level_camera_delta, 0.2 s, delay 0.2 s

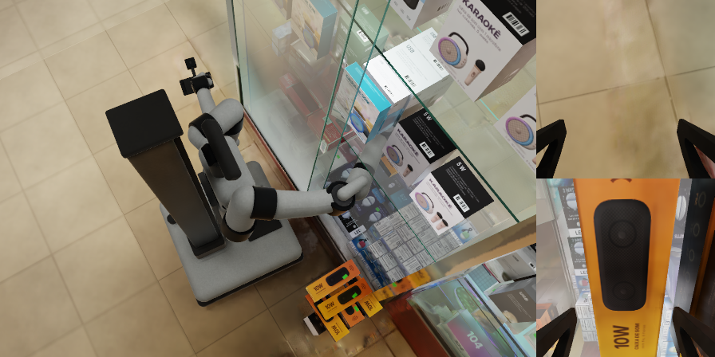R 422 1490 647, 0 100 -1, 88 1 48, 77. L -317 1753 1076, -19 82 54, 94 0 33, 89. Base. Camera 1554, 0 94 34, 100 0 0

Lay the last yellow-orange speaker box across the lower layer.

R501502501500499499501 L500500500500500500500 B500500500
